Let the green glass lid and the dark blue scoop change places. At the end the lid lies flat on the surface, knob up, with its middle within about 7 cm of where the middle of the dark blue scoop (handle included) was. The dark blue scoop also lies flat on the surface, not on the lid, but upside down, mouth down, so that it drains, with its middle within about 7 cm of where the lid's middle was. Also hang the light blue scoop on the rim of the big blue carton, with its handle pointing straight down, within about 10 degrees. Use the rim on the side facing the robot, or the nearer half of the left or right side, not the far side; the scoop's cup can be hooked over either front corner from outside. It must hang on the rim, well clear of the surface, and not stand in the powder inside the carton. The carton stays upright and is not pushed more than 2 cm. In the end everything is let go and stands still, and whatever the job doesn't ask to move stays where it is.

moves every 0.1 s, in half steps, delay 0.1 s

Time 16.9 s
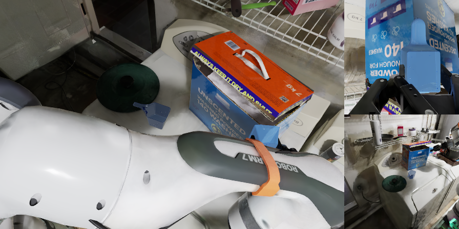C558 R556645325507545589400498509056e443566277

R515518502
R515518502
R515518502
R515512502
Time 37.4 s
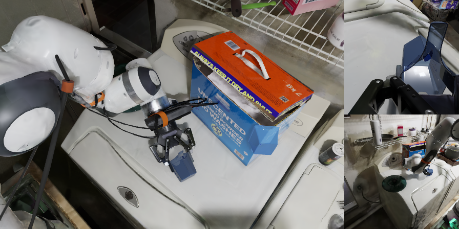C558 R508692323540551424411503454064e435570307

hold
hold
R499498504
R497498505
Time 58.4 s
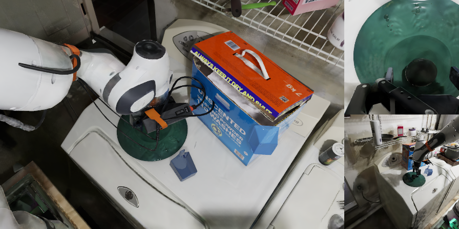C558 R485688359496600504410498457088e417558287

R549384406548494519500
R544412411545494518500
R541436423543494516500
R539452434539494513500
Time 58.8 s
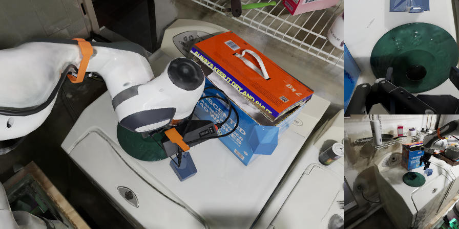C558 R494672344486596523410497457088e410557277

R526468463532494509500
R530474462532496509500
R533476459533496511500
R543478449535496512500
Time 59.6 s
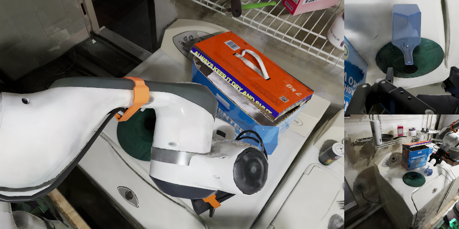C558 R504666323473583548411497455088e416557273

R541520475526498505500
R535518485524498503500
R531518486524498503500
R531516484521498502500
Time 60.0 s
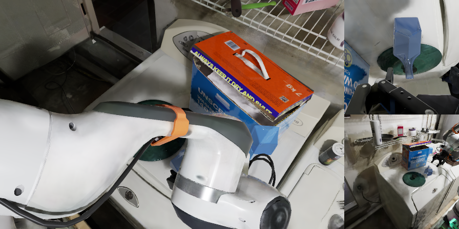C558 R508669317468577555411496454088e425559275

R529512487521498500500
R527510492518500499500
R525506494518500499500
R522504497516500497500
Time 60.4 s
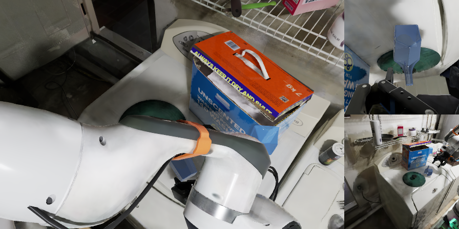C558 R510672313465573559412495453088e431561276

R522504496516500497500
R522504496516502497500
R521502500515502495500
R520500502513502496500
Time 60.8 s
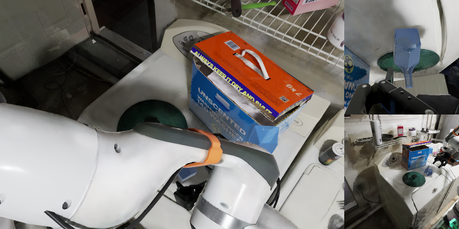C558 R512673311464571560412495453088e434562277

R517496507513502494500
R516494510513502494500
R514494511511502495500
R513494509511502495500
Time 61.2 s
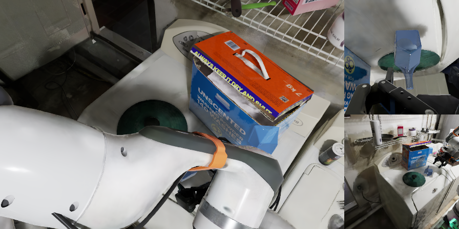C558 R512674311464570561412496453088e436563277

R510496505509500495500
R507498502505500496500
hold
hold
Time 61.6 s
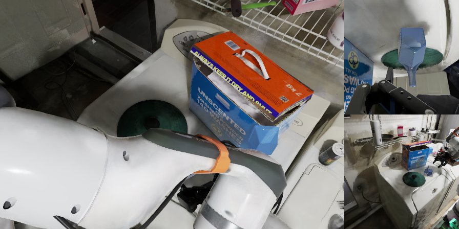C558 R514673311466568564412500453088e436563277

hold
hold
R503520522
R506540542
R500558554
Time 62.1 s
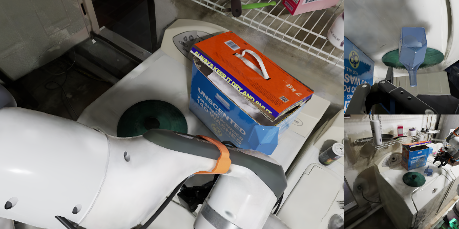C558 R514673312466568565412500453088e437563277

R495572558
R490572549
R485564540
R482552530
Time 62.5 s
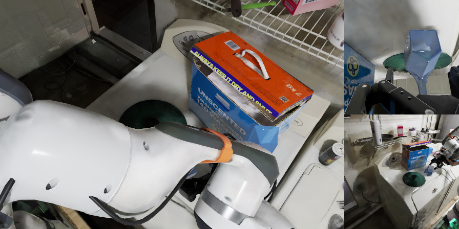C558 R514681320464567565412499452088e441565280

R482544524
R481536520
R478532517
R479530515
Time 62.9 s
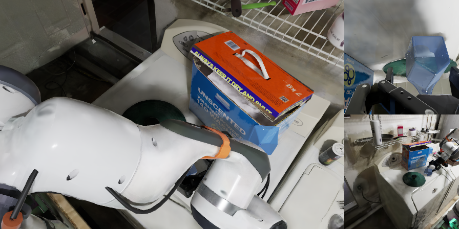C558 R512687324464567565412499452088e443567282

R478526511
R478524509
R477522507
R477522507
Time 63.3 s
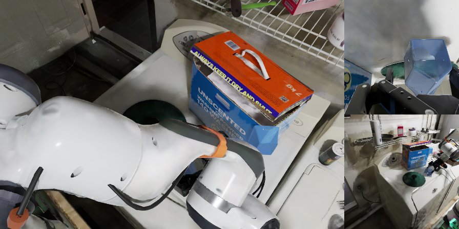C558 R510690325464567565412499452088e443567283

R477520507
R481516506
R485512505
R489510503
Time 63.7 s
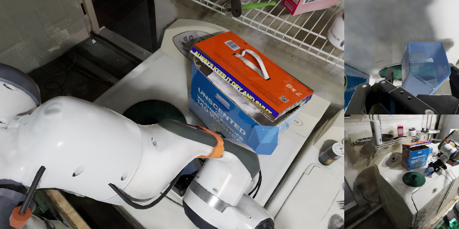C558 R508691326464567565412499452088e443567283

R490508503
R490504503499500496460
R492498502499500498460
R494494500499500498460
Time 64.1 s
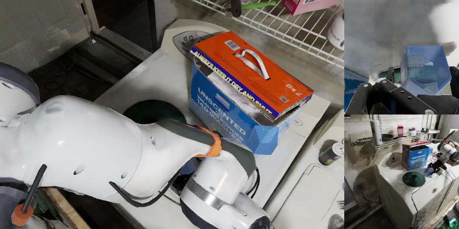C558 R508693326465568564412499453081e443567283

R498492499499500498460
R498494499500500500460
R499496498500500500460
R499500498500500500460
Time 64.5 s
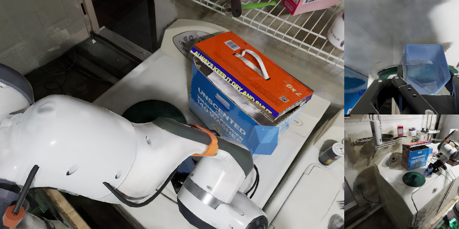C558 R507692326466568565412500453060e441566283

R501502498500500500460
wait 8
R499470502488494489490
R498436507479490477490
R487412521469486467490
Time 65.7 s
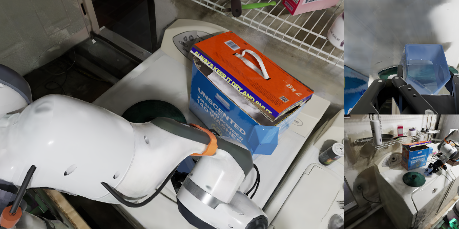C558 R508692326467570563412502452060e439565282

R475396535464486465490
R458408554462486463490
R448430564461488462490
R442458572464488463490
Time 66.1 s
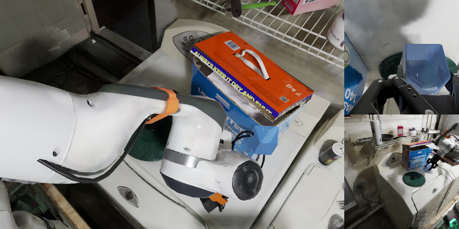C558 R507679332476584548418509444060e425559279

R441478574464490465490
R452492556471494473490
R459496556473494473490
R463494557470494471490
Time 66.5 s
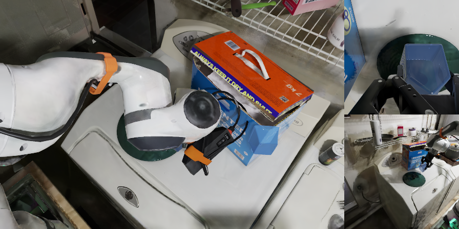C558 R500675344489594533424513436060e413557277

R469494549476494476490
R466490560475494474490
R465490565472494471490
R470490553475496474490
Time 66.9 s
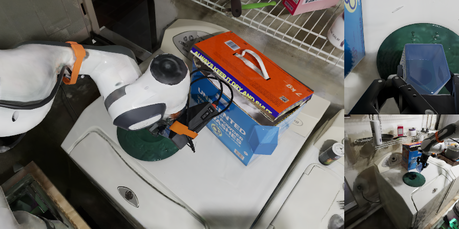C558 R495675353500598520429515431060e410557278

R467490562477494471490
R468490568474494470490
R476490558477496473490
R475492570477494473490
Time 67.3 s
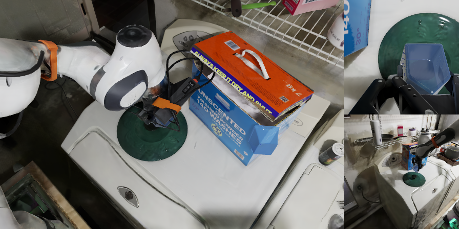C558 R490675362514599508435515425060e408557281

R478494578474494470490
R485498567478496475490
R479506575475496474490
R480510579473496473490
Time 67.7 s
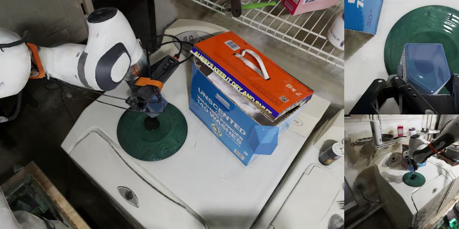C558 R484674371528596499442516420060e408557284

R488510571476498476490
R484514580475496474490
R484516584472496471490
R489514574475498474490
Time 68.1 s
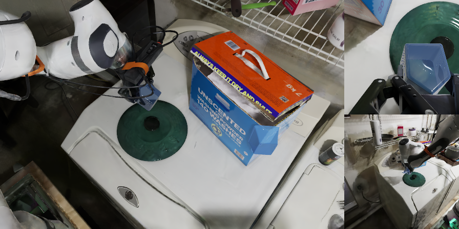C558 R480676379540591489448512415060e412559291

R484518584477496473490
R483518591474496470490
R491516580479498473490
R485518588478496469490
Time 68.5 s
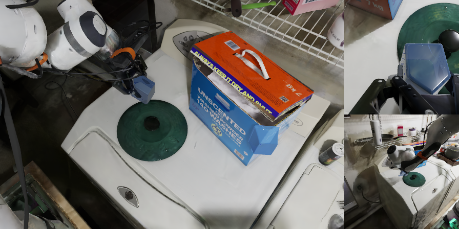C558 R475678389552583480454507411060e418563301

R484520593476496468490
R489516583481498470490
R486526584484498474490
R490530576486498475490
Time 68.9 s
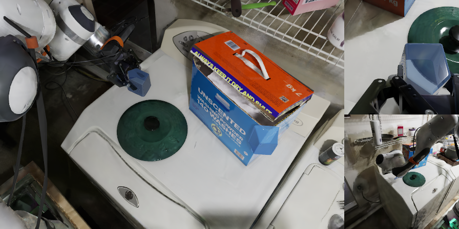C558 R471681398563573474459502409060e423569314

R495526566487500477490
R498530557492502481490
R504530547495504485490
R507526538498504486490
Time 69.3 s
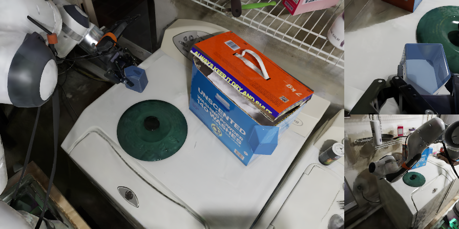C558 R468686405568567471462498407060e424577324

R510520533498504488490
R510510526500504487490
R509508522501504489490
R508508520503504489490
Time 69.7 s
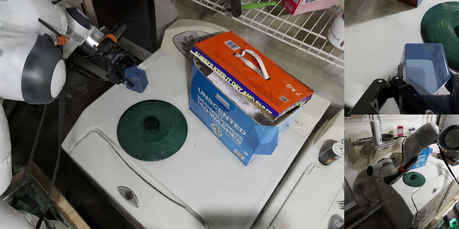C558 R468690408569565469462497407060e425581328

R510510518503504489490
R509512516503504489490
R509512516503504489490
R509506516503504489490
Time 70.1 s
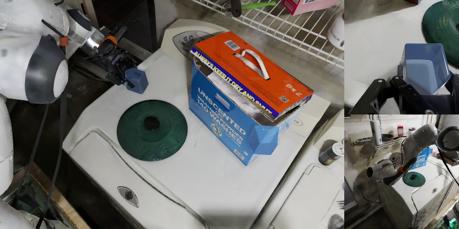C558 R468692408569565469462497408060e426582329

R509500516503502491490
R509496516503502491490
R509494516503502491490
R509494516503502491490
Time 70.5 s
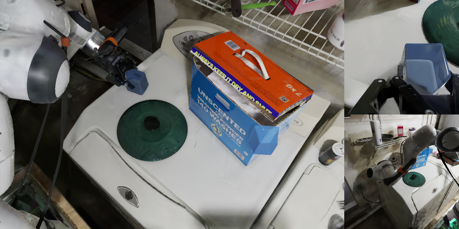C558 R468693409570565469462497408060e426583330

R506496513502502491490
R503498510500502494490
R502500506
hold
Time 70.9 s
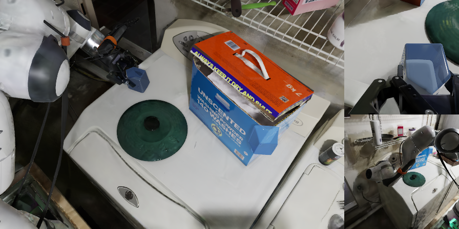C558 R469692410572562469461499408060e425584331

hold
hold
hold
hold
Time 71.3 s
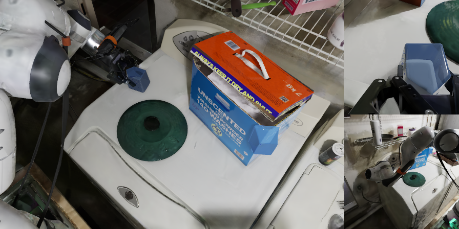C558 R469693411572562469461500408060e425585332

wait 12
R499500496500500500529
R499500496500500500529
R499500496500500500529
R499500496500500500521
